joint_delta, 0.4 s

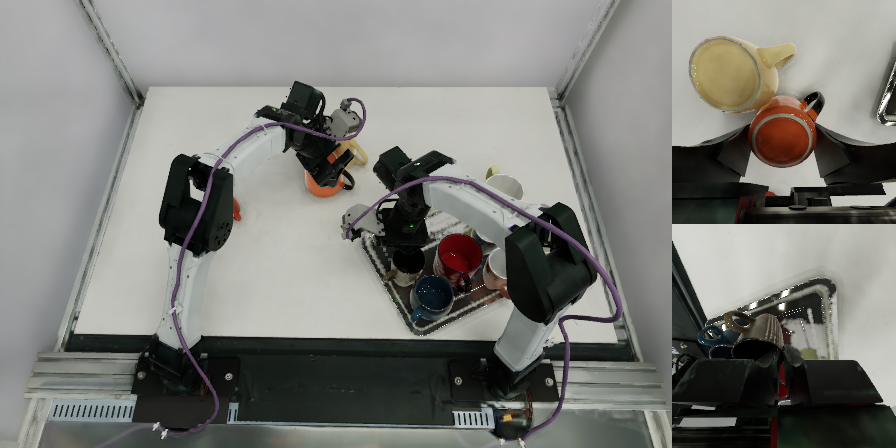R joints 35 99 74 -62 -13 -61, 247 -125 77, -8 21 -97, 99 10 -6, 7. L joints -25 129 107 -36 19 27, 467 48 58, 29 -48 -83, -86 -52 0, 86. Camera -182 -6 940, 49 3 -87, 2 -100 -2

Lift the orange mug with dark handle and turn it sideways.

R499496493520502499511 L499500490497491495458
